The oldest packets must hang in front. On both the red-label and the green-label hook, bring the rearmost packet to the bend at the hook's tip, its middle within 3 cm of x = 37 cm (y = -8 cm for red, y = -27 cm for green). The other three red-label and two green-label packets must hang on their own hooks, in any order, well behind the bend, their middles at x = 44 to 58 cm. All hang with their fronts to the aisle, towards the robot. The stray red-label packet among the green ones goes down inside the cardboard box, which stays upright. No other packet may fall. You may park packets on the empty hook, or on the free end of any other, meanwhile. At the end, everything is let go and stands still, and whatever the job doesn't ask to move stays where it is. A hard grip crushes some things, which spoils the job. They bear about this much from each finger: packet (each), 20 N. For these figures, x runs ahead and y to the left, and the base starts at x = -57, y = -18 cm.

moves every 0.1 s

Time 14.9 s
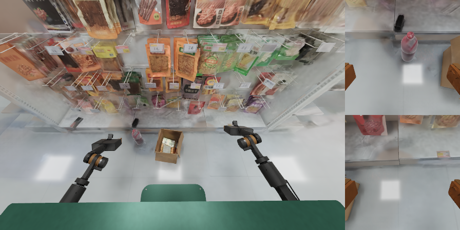C554 R609697362501574567600502496072e614646235 L398705342499573568600501501072e395648215 E500554

L498500500e499500500
R501503498 L496502498501502502500e499499497
R501503498 L490501499503504505500e497499494
R500502499 L483501499504505507500e494498493
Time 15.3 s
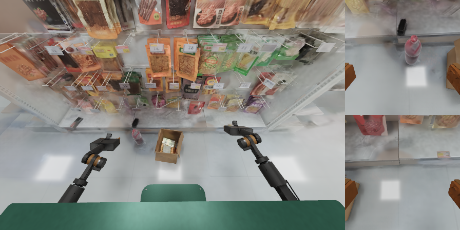C554 R609697362501574567600502497072e614646235 L394703343497571571600507497072e394648214 E500554

L477501498504506509500e491498491
L472499498505507512500e489497490
L466496498507509514500e488496488
L463494497507511517500e487495486
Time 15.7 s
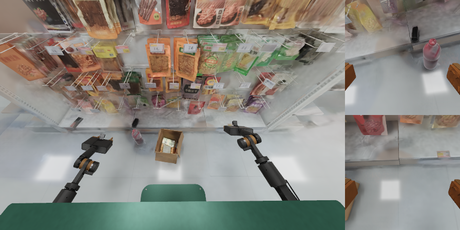C554 R609697362501574567600502497072e614646235 L380700344493562578595528486072e389646210 E500554

L458491495508511520500e484494485
L456487494508512521500e483493484
L455484492508513524500e482492484
L454478491509513526500e481490483
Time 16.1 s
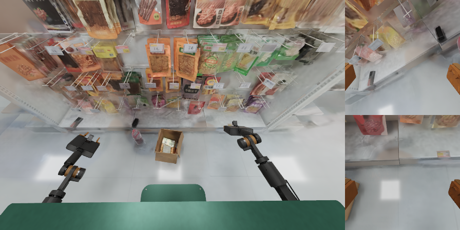C554 R609697362501574567600502497072e614646235 L360691343490547588574562476072e381643204 E500554

L456475488509514528500e481489483
L458470487510514530500e481488483
L461468485509514531500e481487484
L464464483510515533500e479485484
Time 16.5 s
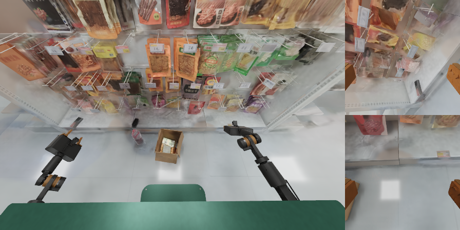C554 R609697362501574567600502497072e614646235 L342676338492527596530592477072e372638197 E500554

L468460481510515534500e479485484
L473460479510514534500e481484485
L478458478511514534500e481484486
L483457476511513534500e482483486
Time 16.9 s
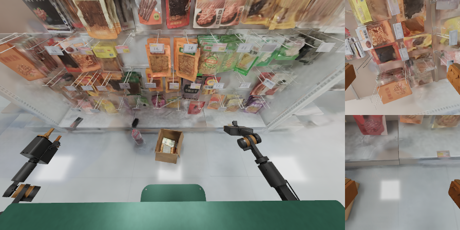C554 R609697362501574567600502497072e614646235 L331655330505508600473596493072e364631192 E500554

L487458475511513533500e483483488
L491460474511513532500e483483489
L496461473512512532500e484483490
L500463473512512530500e485484491
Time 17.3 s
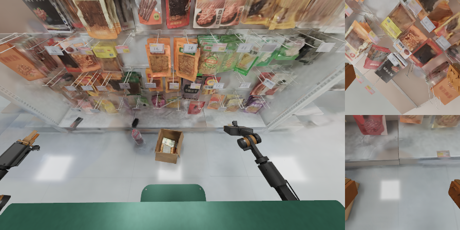C554 R609697361501575567600502497072e614646235 L329636319523496597431569520072e356624187 E500554

L502467474512512527500e486485493
L503469473512511526500e487485494
L506472474511510524500e489486494
L506476475510510521500e490487495
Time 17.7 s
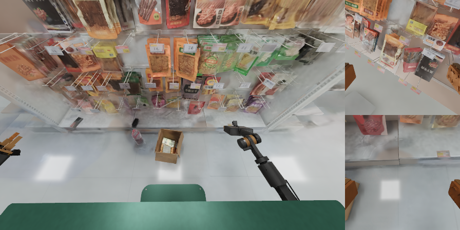C554 R609697361501575567600502497072e614646235 L331621308542491590415532543072e351618185 E500554

L506480477510509518500e491489496
L506484480509508515500e493490496
L506487482507507512500e494491497
L504491485505505510500e496493497
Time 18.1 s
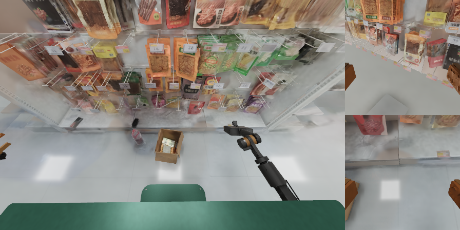C554 R609697361501575567600502497072e614646235 L334613300555490583417505555072e347614184 E500554

L503494489503503507500e497495497
L502498493502502503500e499497498
L501502496e500499499
L500503498
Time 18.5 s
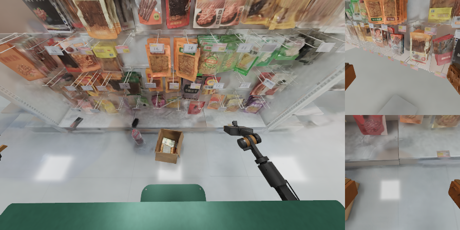C554 R609697361501575567600502497072e614646235 L334611298557490581418498557072e347613184 E500554

L500503498
L500503499
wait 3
B501500495
B502501489
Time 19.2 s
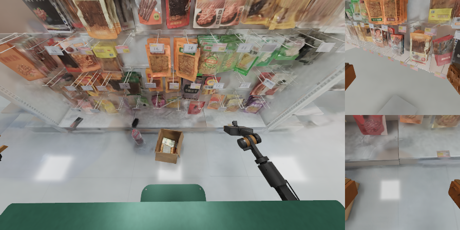C554 R609697361501575567600502496072e614646235 L334612298557490581418499558072e347613185 E500554

B503501484
B503502482
B503502480
B503503480
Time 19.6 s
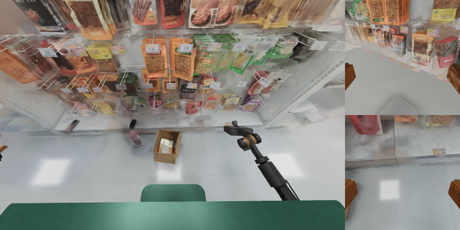C554 R610697361501575567600502496072e614646235 L335612299558491581418499558072e346613185 E500554

B504503480
B504503480
B504503480
B504503480
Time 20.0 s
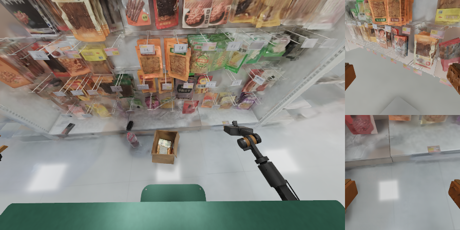C554 R605695363501575567600502496072e610645237 L330610300558491581418499558072e342611186 E500554

B503503480
B503503480
B503503480
B504503480
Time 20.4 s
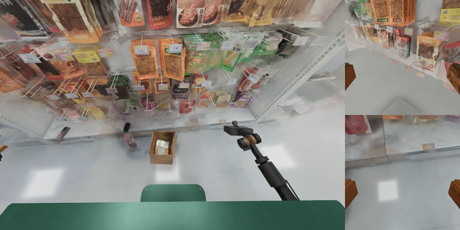C554 R605695363501575567600502496072e610645237 L330610300558491581418499558072e342611186 E500554

B504502480
B504502480
B503503480
B503503480
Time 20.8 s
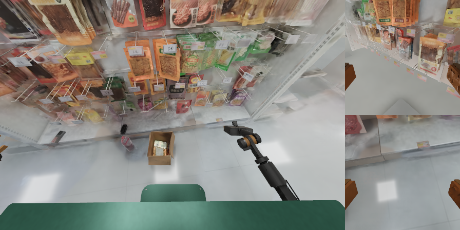C554 R607694362500575567600502497072e612643236 L332609297557491582418499557072e345610183 E500554

B503503479
B503503480
B504503480
B504503480
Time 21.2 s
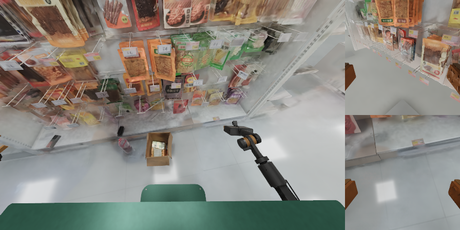C554 R607694362501575567600502497072e612643236 L333609298557491582418499557072e345610184 E500554

B504503479
B503503479
B503503480
B503503480
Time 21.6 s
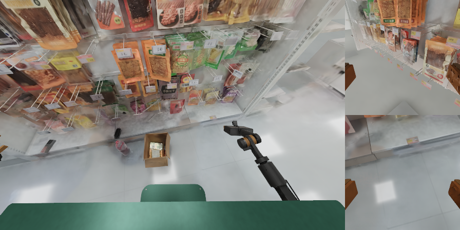C554 R609694362500575567600502497072e614644236 L334609297557491582418499557072e347610183 E500554

B503503480
B503503480
B503503480
B504503480
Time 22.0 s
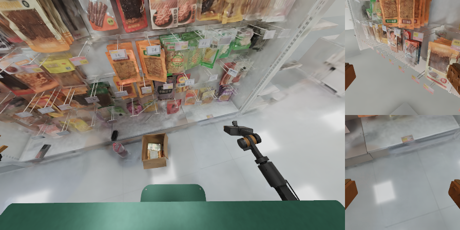C554 R607694361501575567600502496072e612643235 L332609298557491581418499558072e344610184 E500554

B504503480
B504503479
B503503480
B503503480
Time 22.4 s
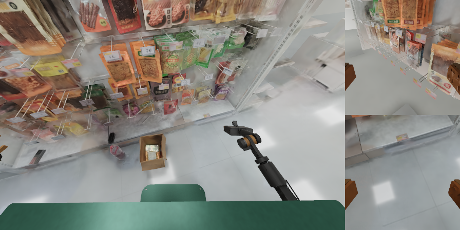C554 R607694361501575567600502496072e612643235 L332609298557491581418499558072e344610184 E500554

B503503480
B503503480
B503503479
B503503479
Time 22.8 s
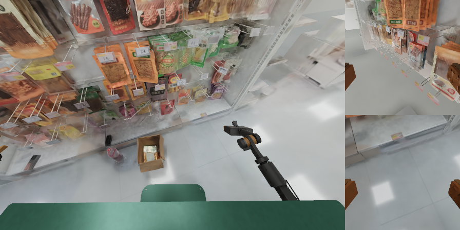C554 R608694363500575567600502498072e614644237 L333609297556491582418499557072e347610183 E500554

B503503479
B503503480
B503503480
B503503480
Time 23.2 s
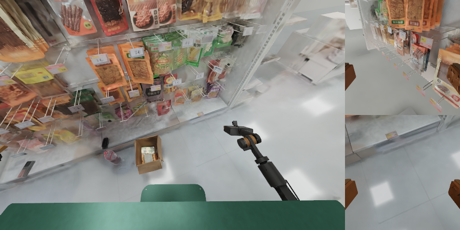C554 R608694363500575567600502498072e614644237 L333609297556491582418499557072e347610183 E500554

B503503480
B503503480
B503503480
B503503480
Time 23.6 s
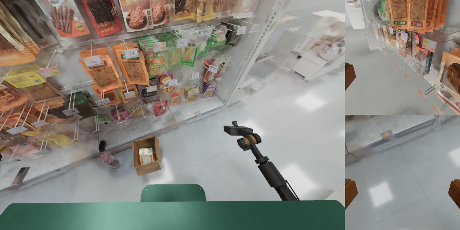C554 R609692360501575567600502497072e613642234 L334607296557491582418499557072e346608182 E500554

B503503480
B503503480
B503503480
B503503480
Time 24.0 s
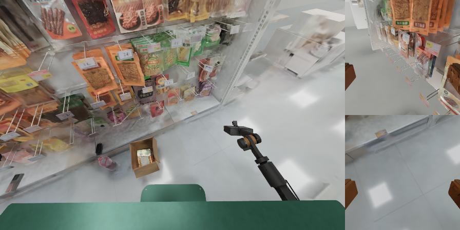C554 R605692364501575567600502496072e610642238 L330607301558491581418499558072e342608187 E500554

B503503480
B503503479
B503503480
B503503480
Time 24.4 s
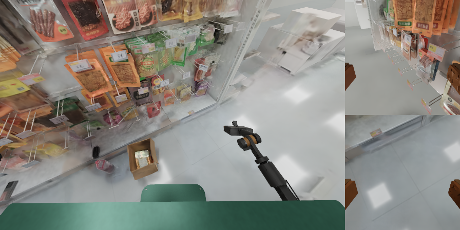C554 R605696359501575567600502496072e610646233 L330611297558491581418499558072e342612183 E500554

B503503480
B503503480
B503503480
B503503479
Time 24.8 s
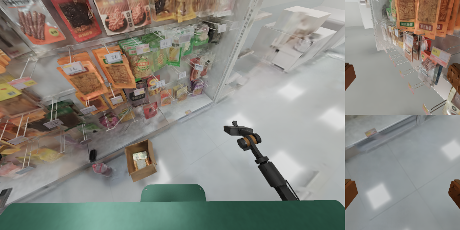C554 R606696359501575567600502496072e610646233 L330611298558491581419499558072e342612183 E500554

B503503479
B503503480
B503503480
B503503480
